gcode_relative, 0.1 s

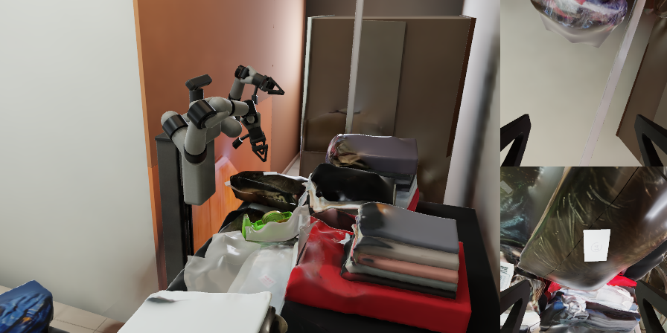R 267 54 227, 27 14 -95, -40 92 2, 89. L 282 252 471, 92 2 -39, -14 95 -29, 89. Camera 832 -1653 832, -32 88 -34, 94 34 0

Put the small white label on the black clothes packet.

M2
